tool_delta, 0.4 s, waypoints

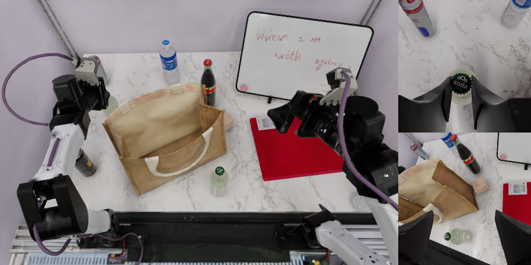R 188 598 383, -40 33 86, 86 45 23, 85. L -341 765 577, 11 44 89, 99 0 -12, 25. Camera 970, -3 87 48, 100 4 0

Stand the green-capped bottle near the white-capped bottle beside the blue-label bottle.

R500500500 L573542631502500500475
